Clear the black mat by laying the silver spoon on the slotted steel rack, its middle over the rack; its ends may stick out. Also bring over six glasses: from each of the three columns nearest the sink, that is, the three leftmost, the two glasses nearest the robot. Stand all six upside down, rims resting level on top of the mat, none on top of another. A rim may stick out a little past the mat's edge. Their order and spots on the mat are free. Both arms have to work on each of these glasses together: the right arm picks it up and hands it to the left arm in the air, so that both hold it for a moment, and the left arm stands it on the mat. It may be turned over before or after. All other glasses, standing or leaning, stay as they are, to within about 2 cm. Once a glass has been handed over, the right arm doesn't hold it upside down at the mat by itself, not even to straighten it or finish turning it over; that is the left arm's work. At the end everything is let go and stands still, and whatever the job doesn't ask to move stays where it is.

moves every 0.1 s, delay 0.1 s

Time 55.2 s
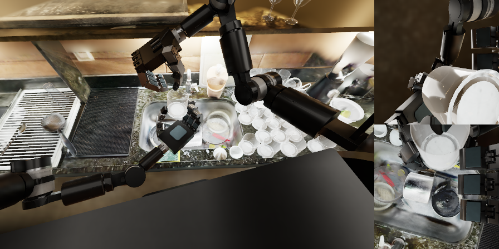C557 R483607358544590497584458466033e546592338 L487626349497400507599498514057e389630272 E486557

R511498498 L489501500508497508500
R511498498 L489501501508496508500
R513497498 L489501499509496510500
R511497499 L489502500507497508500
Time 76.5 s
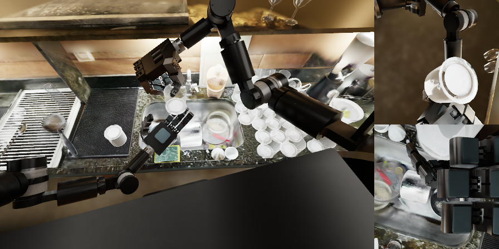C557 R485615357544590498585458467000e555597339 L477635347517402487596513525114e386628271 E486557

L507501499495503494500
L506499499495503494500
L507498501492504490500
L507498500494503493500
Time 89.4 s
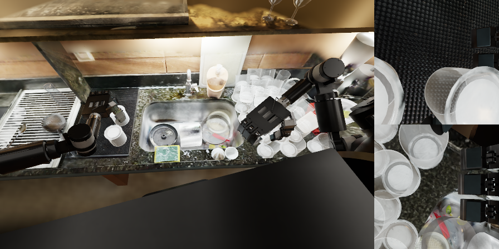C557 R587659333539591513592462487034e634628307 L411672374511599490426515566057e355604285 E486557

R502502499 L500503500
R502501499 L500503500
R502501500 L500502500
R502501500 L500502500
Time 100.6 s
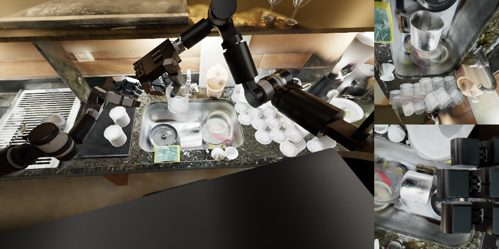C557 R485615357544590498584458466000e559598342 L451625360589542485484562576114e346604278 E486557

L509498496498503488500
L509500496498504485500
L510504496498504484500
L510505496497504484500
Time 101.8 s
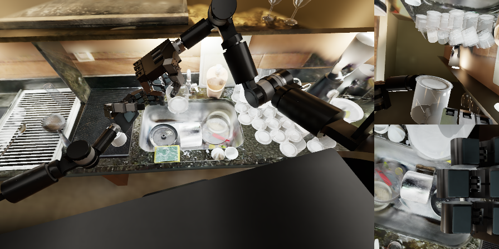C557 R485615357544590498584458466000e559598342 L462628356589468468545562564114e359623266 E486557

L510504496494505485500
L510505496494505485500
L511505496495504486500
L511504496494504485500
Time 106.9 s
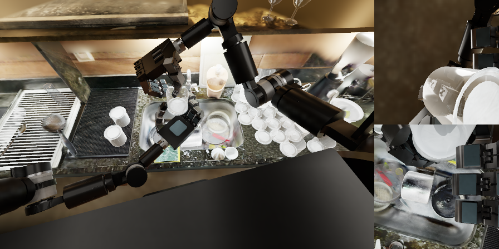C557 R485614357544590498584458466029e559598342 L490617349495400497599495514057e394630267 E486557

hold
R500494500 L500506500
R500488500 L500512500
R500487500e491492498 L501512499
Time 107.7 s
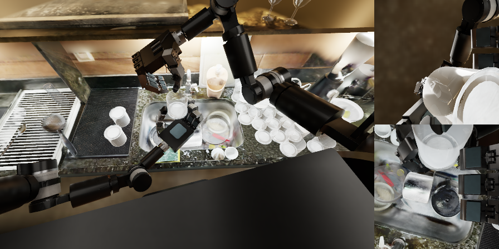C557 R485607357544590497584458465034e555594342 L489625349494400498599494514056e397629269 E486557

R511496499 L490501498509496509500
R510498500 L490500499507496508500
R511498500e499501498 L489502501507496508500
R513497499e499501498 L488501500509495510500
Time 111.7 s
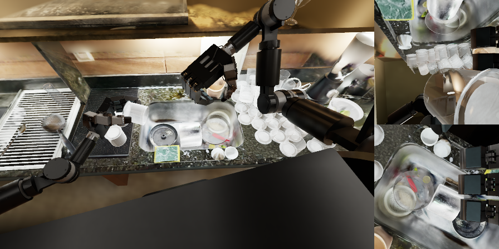C557 R529618354541591509591460485034e574608341 L445633346597509476514558580056e344619255 E486557

R512507500500498500500 L487503499501497508500
R508505499 L491501500501498504500
R508505499501498500500e514504502 L491501500501498505500
R510506500e517504502 L488503499501498508500
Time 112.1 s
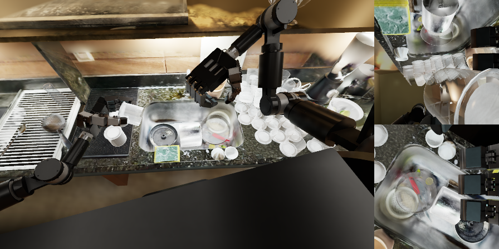C557 R533621353541590510591460488034e577610341 L440634346596520481505558582056e340616254 E486557

R512507500500498500500 L486503499501497507500
R512507499 L486503500501497507500
R508504499500499500500 L491502499501498505500
R508505500500498500500 L491502499501498505500
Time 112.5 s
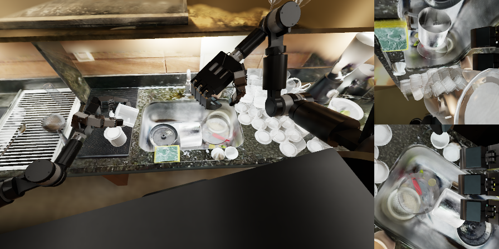C557 R538624353541590512591460490034e582612341 L435636346594531485495556583056e336612253 E486557

R510506500e517503502 L488503499501498508500
R511507499500498500500e520504502 L487503499501497508500
R511507499 L487503500500497507500
R508505500500499500500 L491502500500498505500
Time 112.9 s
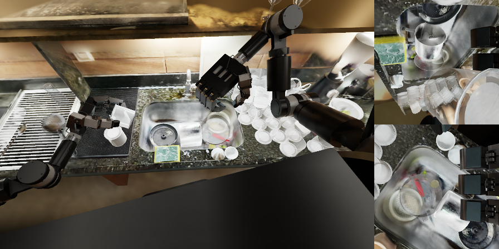C557 R542626353541590513591460493034e587614341 L430637346590542489486554583056e333610253 E486557

R508505500500498500500 L491501499501498505500
R510506499500498500500 L488502499501497507500
R512506499500498500500e518502500 L487503500500497508500
R512507499500498500500e520502501 L487503499500497508500
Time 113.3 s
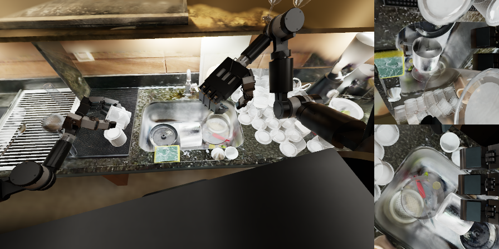C557 R546629352540590515592460495034e590615341 L425639345586551493477551583056e331607253 E486557

R508505500 L491501499500498505500
R508504500500498500500 L491501500500498505500
R510506499 L488503500500498507500
R511507499500498501500 L487503499500498508500
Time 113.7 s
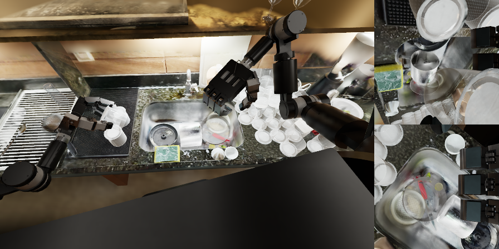C557 R550631352539591516592461497034e596616341 L420640345580560495469548582056e329604252 E486557

R512507499e518501499 L487503499501497508500
R508504499500499500500e517499501 L492501500501498505500
R508504500500498500500 L492502499500498505500
R511506500 L488503499499497507500
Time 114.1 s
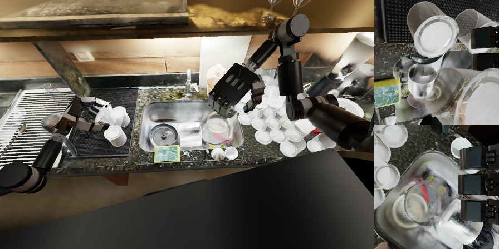C557 R554634352538591517592461500034e602616340 L415641345573568499461543581056e327601252 E486557

R512507500500498500500 L487503499500497508500e496489505
R512507499 L487502499500498508500e496490505
R508504499e514499500 L491499501500498505500
R508505500500498500500e515498500 L492501500500498505500
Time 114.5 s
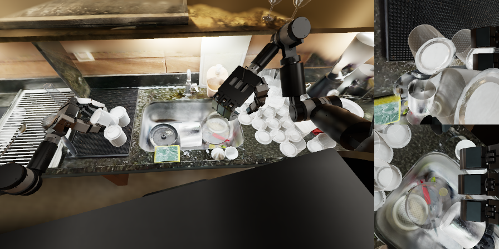C557 R559637351538591518592461502034e605617339 L410643344564577501453539579056e325598253 E486557

R510506500 L489503500500498507500
R511506499500498500500 L487503500499497507500
R512507499 L487503499499497508500
R508505499500499500500 L492502499500498505500
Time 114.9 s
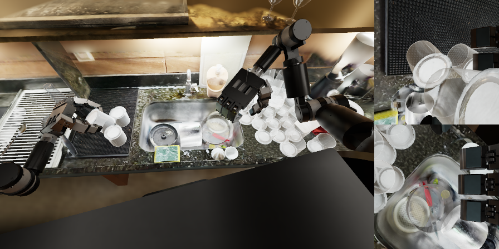C557 R563639351537591520592462505034e610617338 L405644344556583502446534577056e325597253 E486557

R507504499500498500500e513497500 L492502500500498505500
R509505500e515497500 L488503499499498508500e498492505
R511506500500499500500 L488503499499498508500e498492506
R510506499501498500500 L488501501500497507500
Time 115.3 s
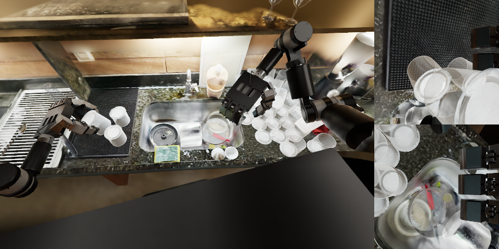C557 R567642351536591521592461507034e614617338 L401646344546589503441528575056e324595254 E486557

R509506499 L488503500499497507500
R510505500500498500500 L488505499499498508500
R510505500e513496499 L488505499499498508500
R510506499500499500500e515496499 L489505500499497508500
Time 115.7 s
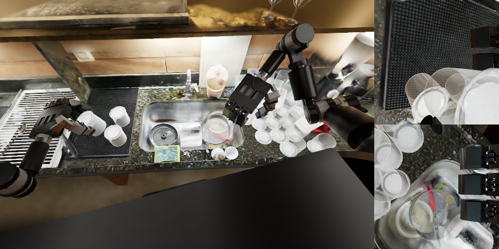C557 R571644351535591523592462510034e617617337 L395648344534594504434521572056e324594255 E486557

R511506499500499500500 L490506500499497508500
R510506499500498500500 L490507499499498507500
R510506499 L490508499498498507500e503499508
R509505500500498500500 L490508500498497508500e504500509
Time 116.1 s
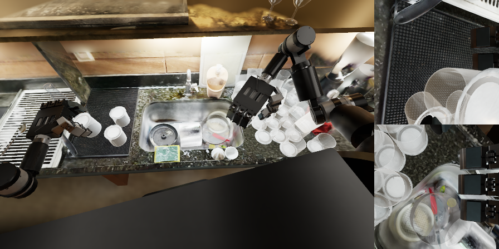C557 R575647351535591524592462512034e622616336 L389650343522597503430514570056e324595255 E486557

R509506500 L493509500499498505500
R510506499500498500500e514495499 L494510500500499502500
R511506499e515494499 L493511500
R510505500500499500500 L494511499500500502500
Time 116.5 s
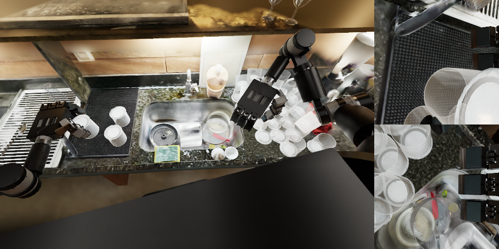C557 R579650350534591525591462515034e625615335 L386654343516599503427510567056e325595257 E486557

R509506499500498500500 L495512500
R510507499 L496513500
R510507499500498500500 L497513499
R509506499 L497513499
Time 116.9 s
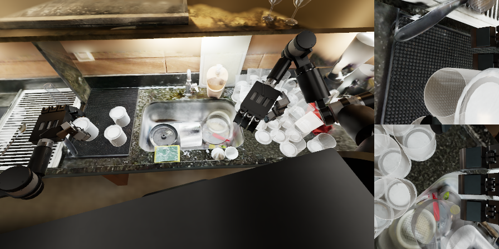C557 R583652350533591526591463517034e628615334 L383659343514599503426508567056e326597256 E486557

R509506499500498500500e510495500 L498513500e503502504
R509506500500498500500e510494501 L500512500e504503505
R510505500500498499500 L501511500
R508505500 L500510500
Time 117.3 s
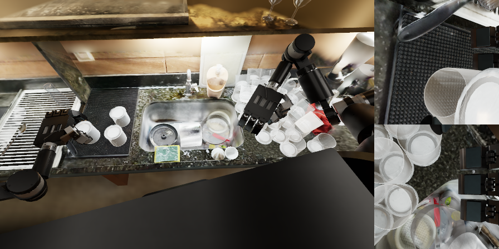C557 R587655349532591527590462520034e631614334 L383665343514599502427509567056e327598257 E486557

R507505499500499500500 L500510500
R506504499500498500500 L500509500
R504503500 L500506500
R504503500e507494501 L501505500
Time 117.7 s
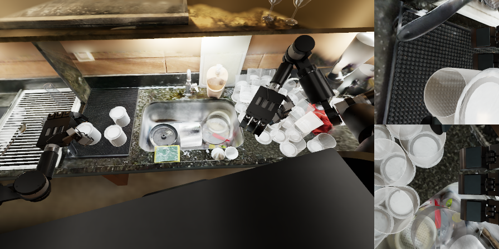C557 R589657349531591528590462522034e633614333 L382669343514599503426508567056e328600257 E486557

R504503500e509494501 L501506500
R505502500500499500500 L501506500
R504503500 L501505500
R503503500 L501505500
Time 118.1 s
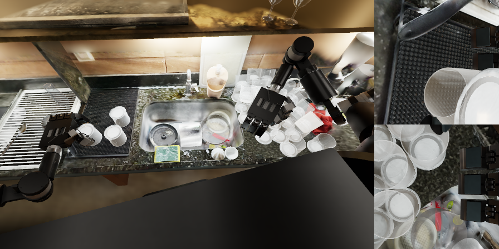C557 R591658349531591528590462523034e634612333 L382671343514599503426508567056e329602257 E486557

R503502500 L500504500
R503501500 L500504500
R503501500500499500500 L501503500
R502502500e505495502 L501503500
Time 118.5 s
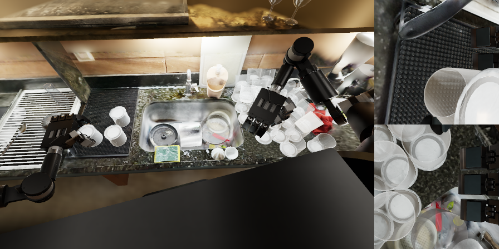C557 R592659349531591529590462523034e635612333 L382673343514599503426508567056e330603257 E486557

R502502500e506494502 L501503500
R502501500 L501502500
R502501500 L500502500
L500502500
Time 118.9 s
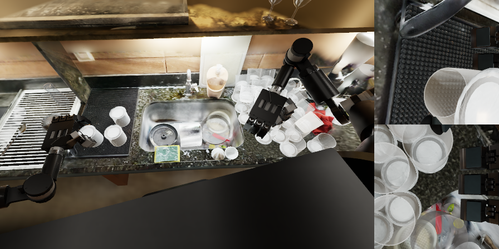C557 R593660349531591529589462525034e637611333 L382674343514599502427509567056e330603257 E486557

R502501500 L501502500
R502501500500499500500 L501502500
R502501500 L501502500
R502501499 L500502500
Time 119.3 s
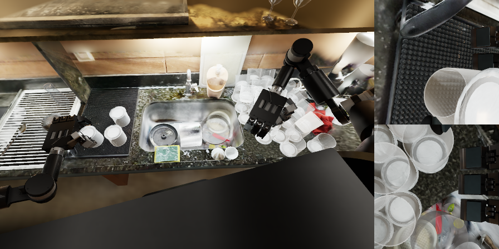C557 R594660349531591529589462525034e637611333 L382675343514599502427508567056e331604257 E486557

R502501500 L500502500
L501502501
R501501500e504495502 L501502500
Re504495502 L501502500
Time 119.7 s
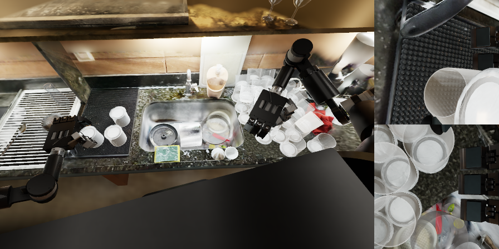C557 R594661349531591529589462525034e637611333 L382676343514599503427508567056e331604257 E486557

hold
hold
hold
hold
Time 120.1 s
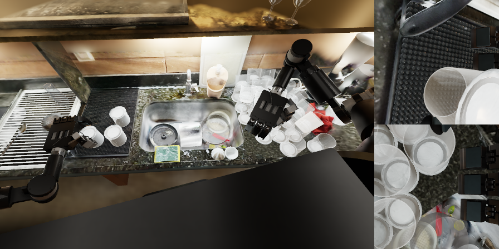C557 R595661349531591529589462526034e638610334 L382676343514599503427508567056e331604257 E486557

hold
R498505502499499500500
R495509504
R495511503
R497513502500499500500
